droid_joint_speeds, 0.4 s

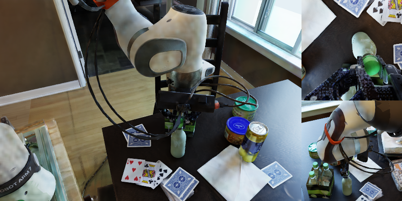R joints -1 8 -6 -146 2 154 -58, 453 -60 146, -1 0 -100, -77 64 0, 25. Camera 162 -404 625, 37 66 -65, 85 -52 -4

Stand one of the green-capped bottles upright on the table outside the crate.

[0.00, -0.01, 0.00, 0.00, 0.00, -0.01, 0.00, 0.24]
